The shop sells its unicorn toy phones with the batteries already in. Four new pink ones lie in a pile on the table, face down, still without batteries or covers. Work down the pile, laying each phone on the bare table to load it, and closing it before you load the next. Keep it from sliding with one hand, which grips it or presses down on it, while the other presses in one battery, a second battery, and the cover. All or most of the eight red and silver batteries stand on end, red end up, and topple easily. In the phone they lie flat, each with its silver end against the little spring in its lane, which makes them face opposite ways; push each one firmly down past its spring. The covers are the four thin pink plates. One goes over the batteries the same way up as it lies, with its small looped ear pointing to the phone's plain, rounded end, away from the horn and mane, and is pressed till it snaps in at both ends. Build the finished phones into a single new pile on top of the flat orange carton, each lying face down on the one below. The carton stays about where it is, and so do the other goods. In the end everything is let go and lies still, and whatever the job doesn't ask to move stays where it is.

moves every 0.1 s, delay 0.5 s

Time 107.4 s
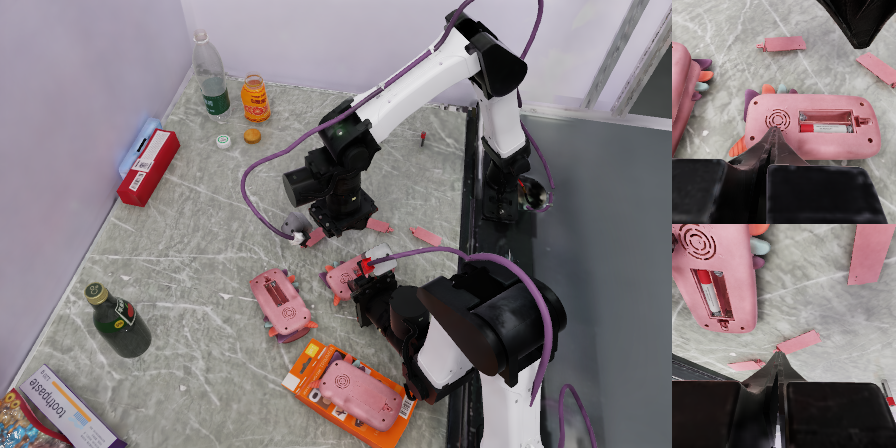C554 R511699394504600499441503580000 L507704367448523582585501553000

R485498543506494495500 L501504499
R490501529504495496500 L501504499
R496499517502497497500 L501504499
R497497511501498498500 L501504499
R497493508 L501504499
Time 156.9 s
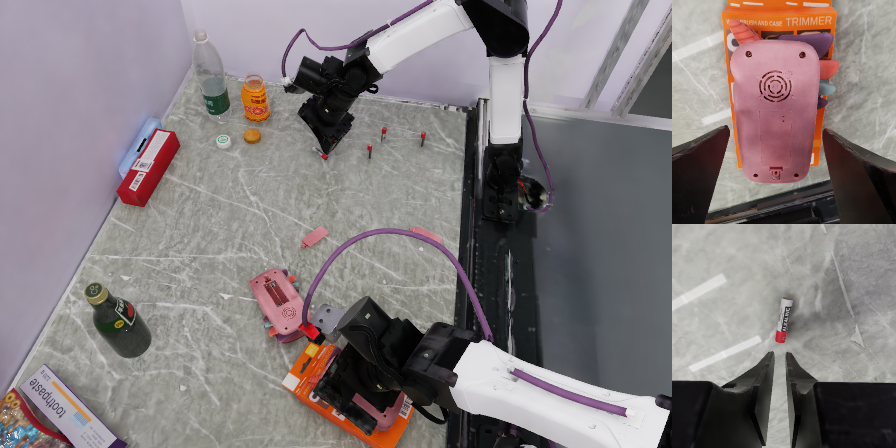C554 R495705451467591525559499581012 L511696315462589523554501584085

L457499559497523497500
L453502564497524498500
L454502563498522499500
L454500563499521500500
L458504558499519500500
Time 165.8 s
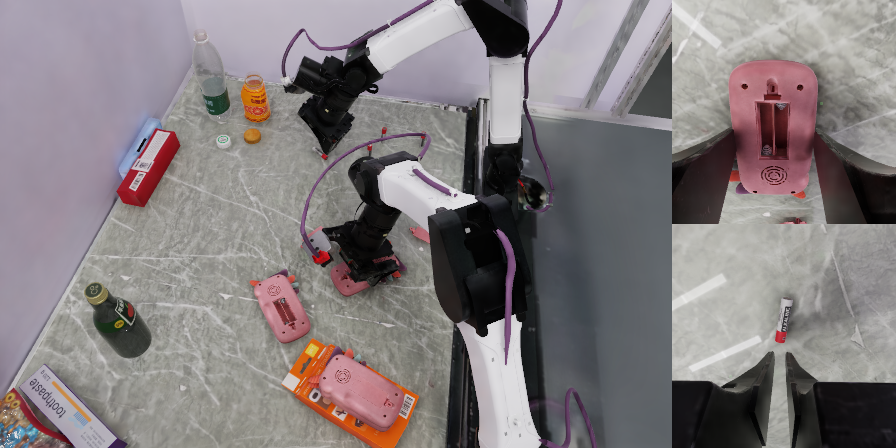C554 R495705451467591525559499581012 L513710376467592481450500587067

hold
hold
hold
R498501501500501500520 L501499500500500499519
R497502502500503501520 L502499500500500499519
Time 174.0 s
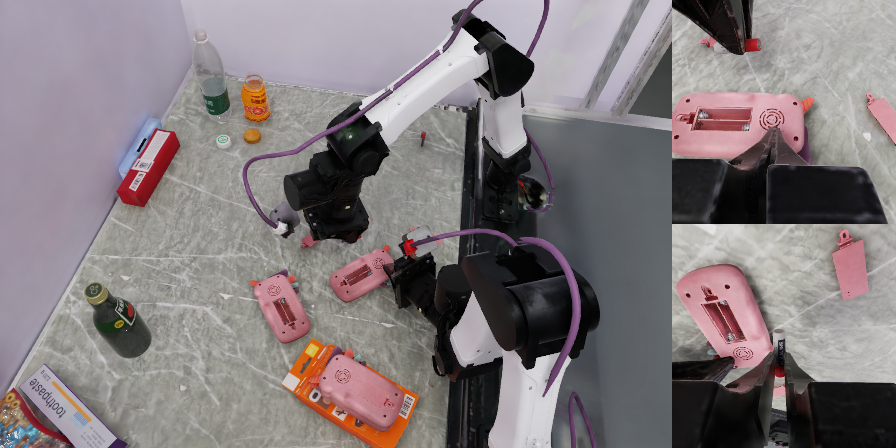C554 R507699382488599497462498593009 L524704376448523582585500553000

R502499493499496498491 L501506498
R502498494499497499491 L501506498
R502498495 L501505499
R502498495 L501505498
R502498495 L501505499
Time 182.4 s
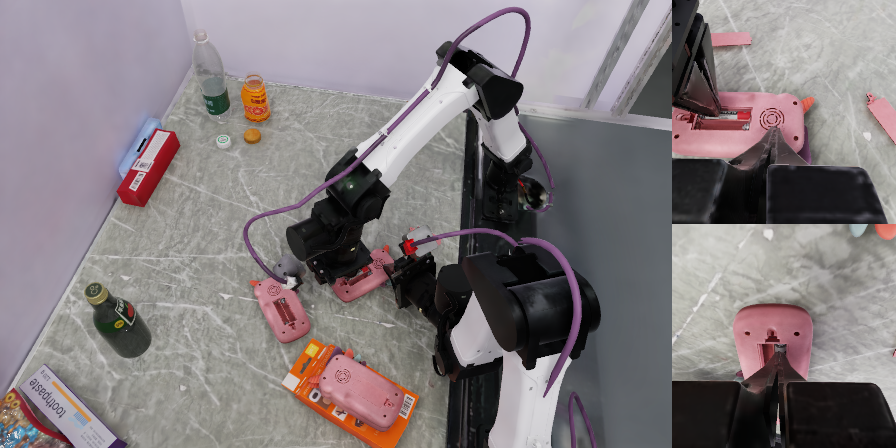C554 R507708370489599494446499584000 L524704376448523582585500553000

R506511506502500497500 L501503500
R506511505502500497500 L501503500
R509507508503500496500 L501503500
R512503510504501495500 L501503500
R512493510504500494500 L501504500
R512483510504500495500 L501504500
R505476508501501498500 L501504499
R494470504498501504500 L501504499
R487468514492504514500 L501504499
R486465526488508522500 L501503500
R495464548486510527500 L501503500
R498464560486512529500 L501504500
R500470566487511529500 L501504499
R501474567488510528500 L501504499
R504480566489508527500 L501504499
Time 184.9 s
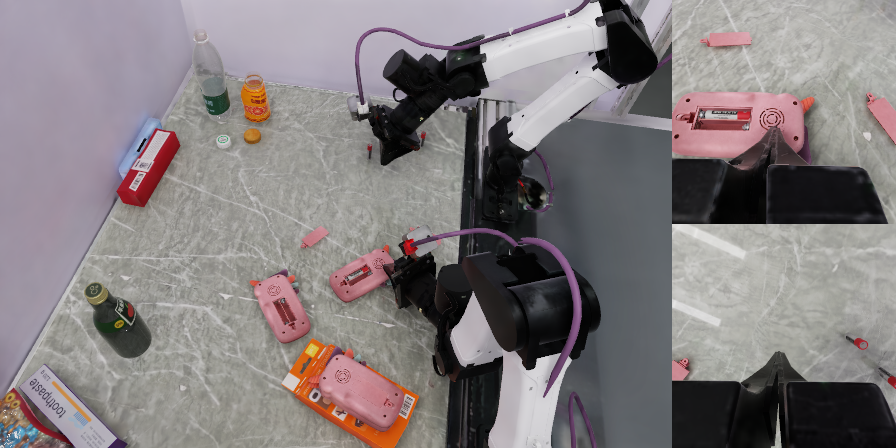C554 R523694432438578488479499598000 L524704376448523582585500553000

R499503523502501513500 L501504500
R499502515501501509500 L501503500
R499502509500501506500 L501504499
R497499504501500505500 L502504499
R497497501501499505500 L501504499
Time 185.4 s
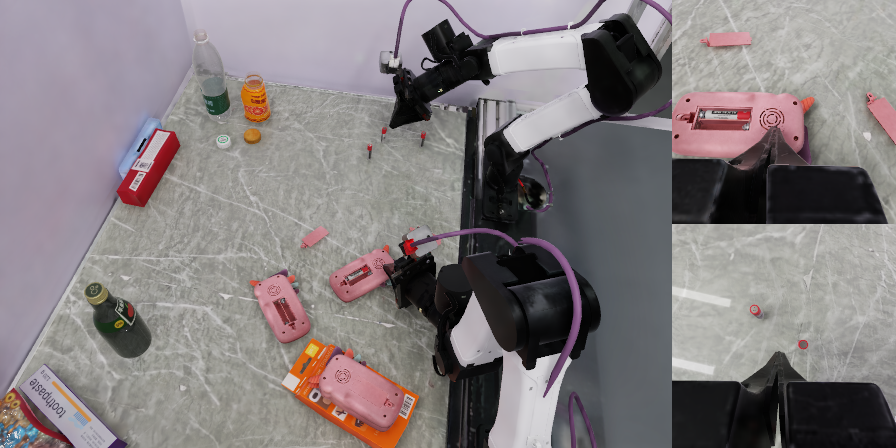C554 R529694459422562499497498600000 L524704376448523582585500553000

R497496500501498505500 L501503500
R497496500501498504500 L501503500
R496496499501498504500 L501503500
R496496499501498504500 L501504499
R497497499501499503500 L501504499
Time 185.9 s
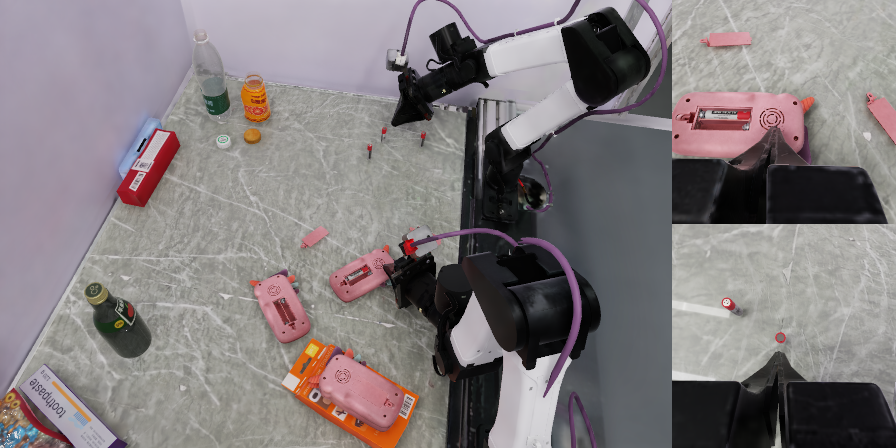C554 R531697464419558501502500600000 L524704376448523582585500553000

R498497499 L501504499
R499498500 L501503500
R499498500 L501503500
L501503500
L501504500
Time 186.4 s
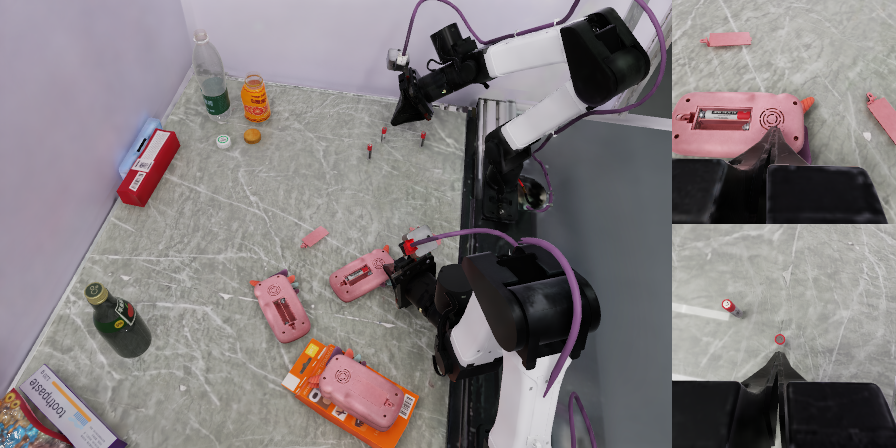C554 R530697464418557501501499600000 L524704376448523582585500553000

L501504499
L501504499
L501504499
R497500502501501501532 L501503500
R494500506502501502532 L501503500
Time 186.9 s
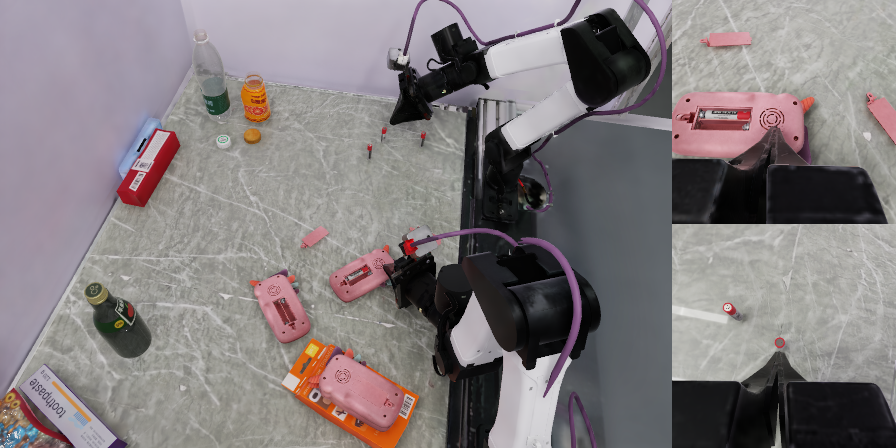C554 R530696464417555501500498600000 L524704376448523582585500553000

R491505507503501503527 L501503500
R488509508503501502500 L501504500
R488515505 L501504499
R489516504 L501504499
R492514504502502500500 L501504499
R494513504501502499500 L501503500
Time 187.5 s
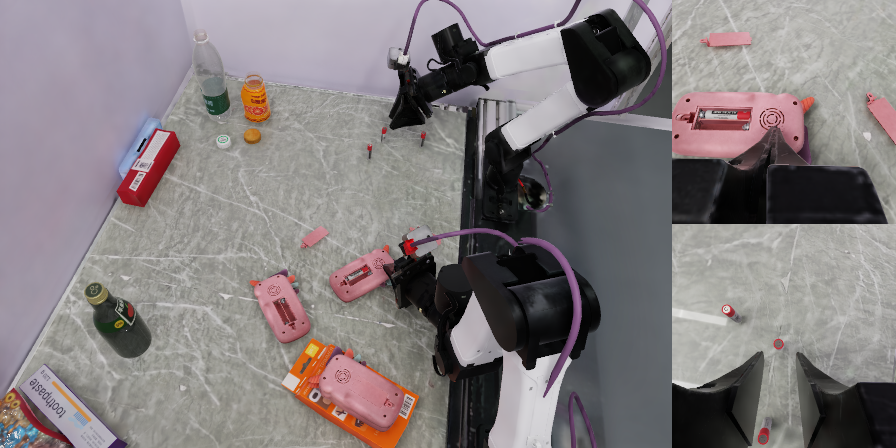C554 R529696464416554502501497600031 L524704376448523582585500553000

R496509504501502498500 L501503500
R498508503501501498500 L501503500
R499506502 L501503500
R500505503 L501504499
R500504503 L501504499
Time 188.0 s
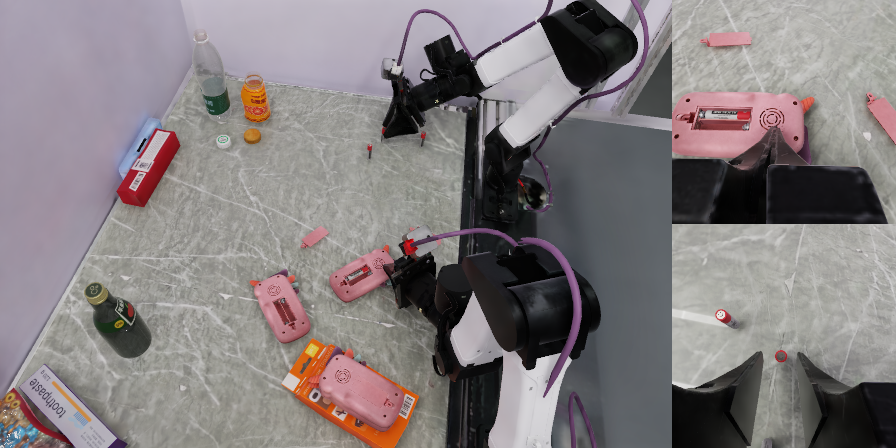C554 R526703463415553500500499600032 L524704376448523582585500553000

R500504503 L501504499
R501504503 L501503500
R501504503 L501503500
R501503502 L501503500
R500502502 L501503500
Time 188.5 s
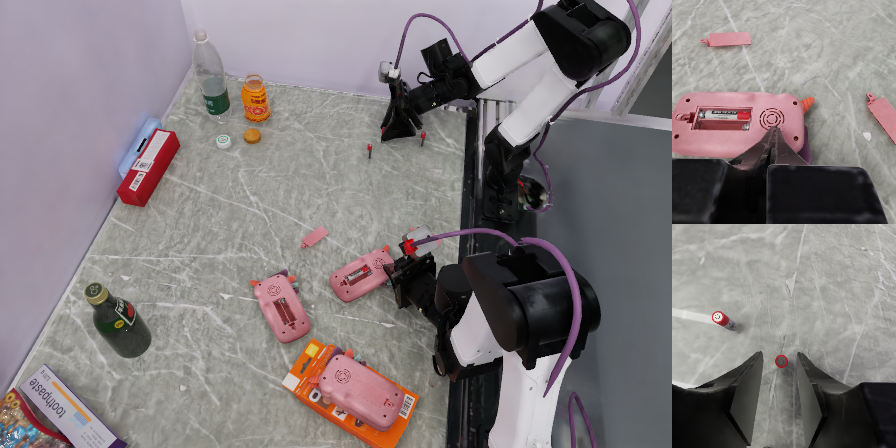C554 R525704463416554500499499600032 L524704376448523582585500553000

L501503500
L501504499
L501504499
L501504499
L501503500
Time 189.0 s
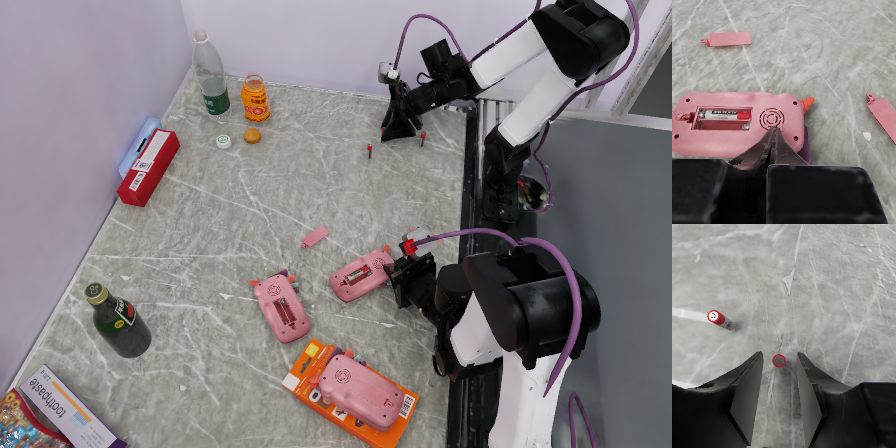C554 R525705464416555501500499600032 L524704376448523582585500553000

R500499500500500500468 L501503500
R500499500500500500468 L501503500
R500499500500500500481 L501503500
R500499500500500500492 L501504500
R500499500500500500492 L501504499
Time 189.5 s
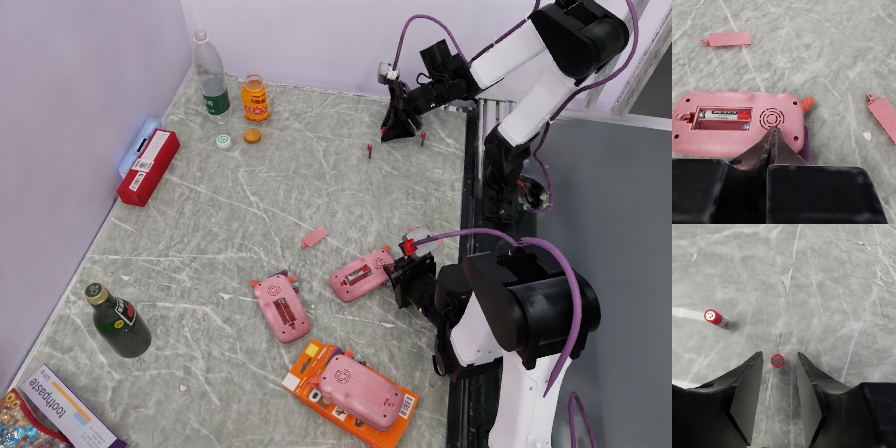C554 R525706464417555501501498600032 L524704376448523582585500553000

R500499500500500500492 L501504499
R503497497498501498492 L501504499
R506495494495501496492 L501503500
R509493491495503493492 L501503500
R510491491495505491492 L501503500
R510494480498504482491 L501504499
R512497470500503473491 L501504499
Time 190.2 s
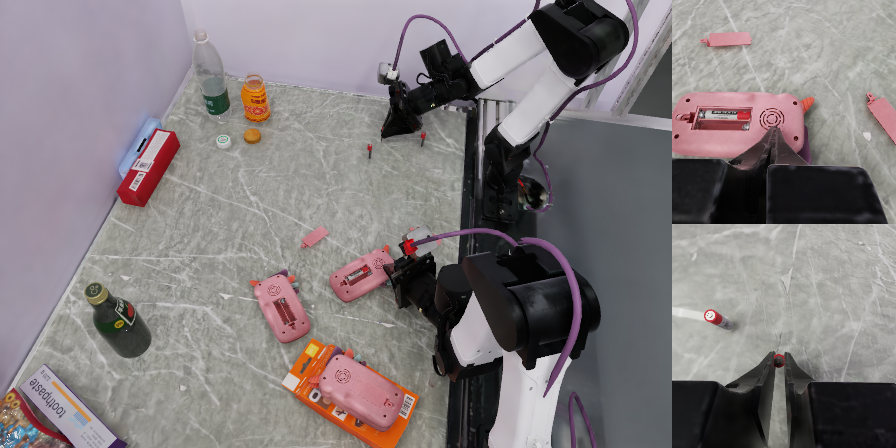C554 R526706464417555501501498600009 L524704376448523582585500553000

R507496454502499467491 L501504499
R506495446503498465491 L501503500
R504494439504497464491 L501503500
R503493437505496465491 L501503500
R502495436506496465491 L501503500
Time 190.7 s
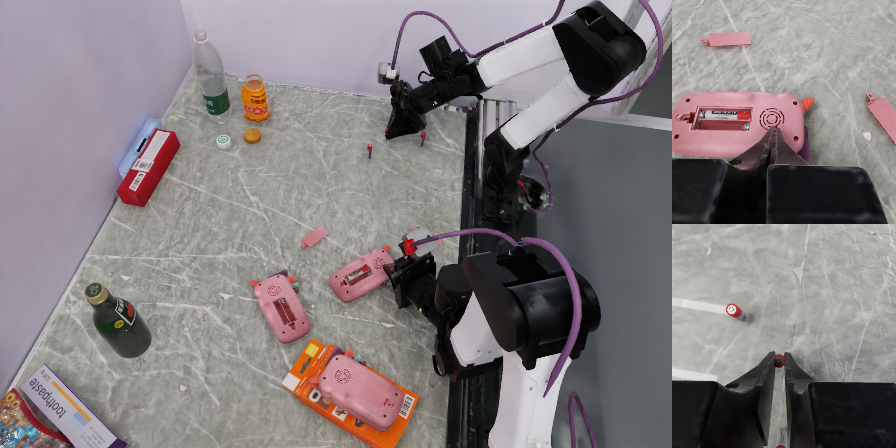C554 R527703459422563501501500600010 L524704376448523582585500553000

R501495436508495467491 L501504499
R501496437510495468491 L501504499
R502497438512495470491 L501504499
R505498439514494470491 L501503500
R509498441515493469491 L501503500
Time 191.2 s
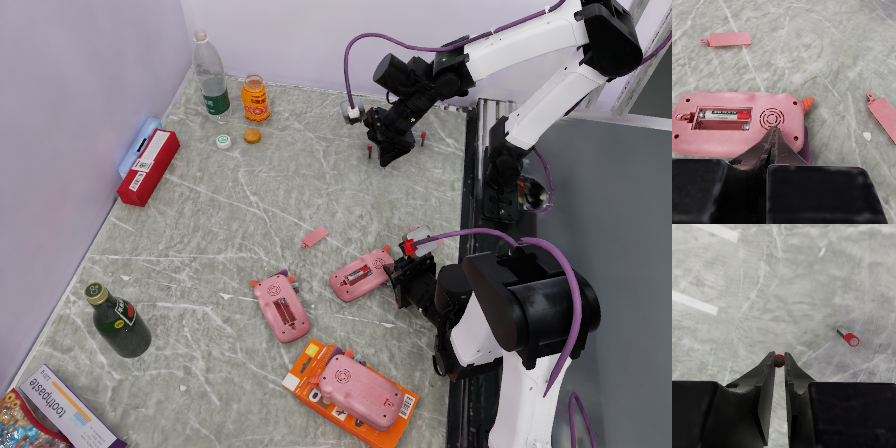C554 R523698431451586491479499598009 L524704376448523582585500553000

R506498442515492470491 L501503500
R504497445515492472491 L501503500
R502501456513493477491 L501503500
R502504466511494482491 L501504499
R506507480510496484491 L501504499
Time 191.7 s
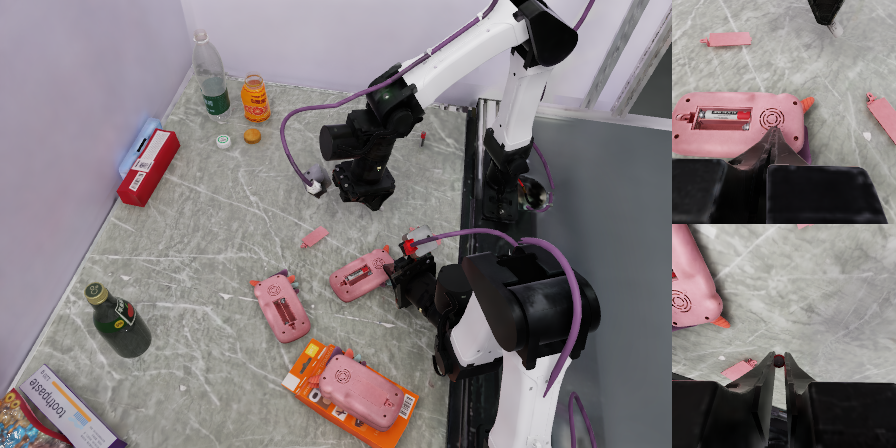C554 R517698400485599494461500592010 L524704376448523582585500553000

R506507485509497487491 L501504499
R505506491507498490491 L501503500
R504504494505499493491 L501503500
R506499500504500494491 L501503500
R507497504503501495491 L501504500
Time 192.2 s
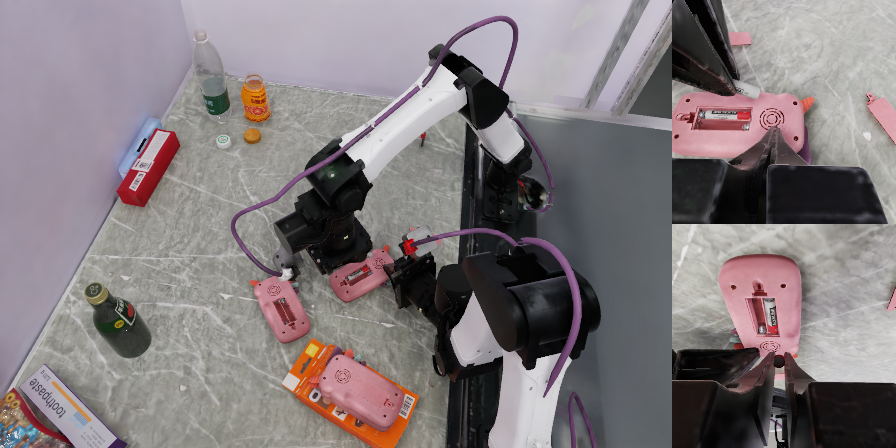C554 R511701374507600505448500586010 L524704376448523582585500553000

R508496506503501495491 L501504499
R508497506503501495491 L501504499
R508497506503501495491 L501504499
R508497506503501496491 L501503500
R507498506503501496491 L501503500
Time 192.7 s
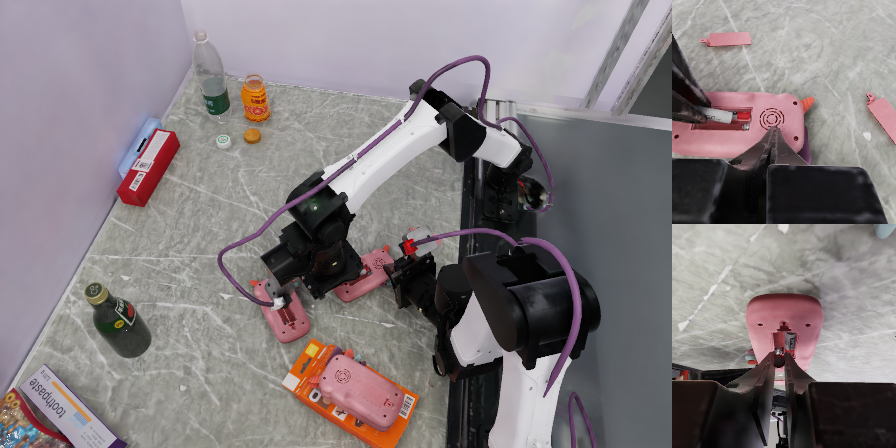C554 R508704369512599508445499584010 L524704376448523582585500553000

R505499504502501497491 L501503500
R503499503 L501504500
L501503500
L501504499
L501504499
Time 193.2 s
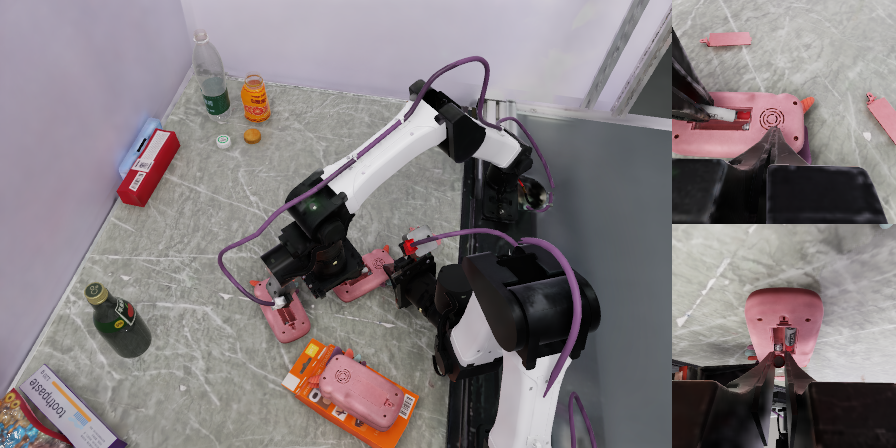C554 R509704369514599510446499584010 L524704376448523582585500553000

L501504499
R498502498 L501503500
R498503497499500502491 L501503500
R499506497 L501503500
R499509498 L501504500
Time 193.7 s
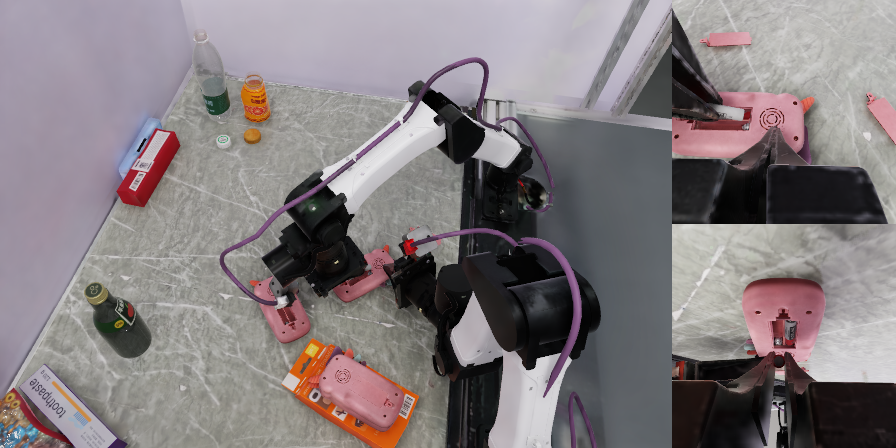C554 R511703370516598512446499584010 L524704376448523582585500553000

R500510499 L501504499
R500509500500500500491 L501504499
R500506499 L501504499
R500505500 L501503500
R500505500 L501503500
R500505500 L501503500
R500505500 L501504499
R500505500 L501504499
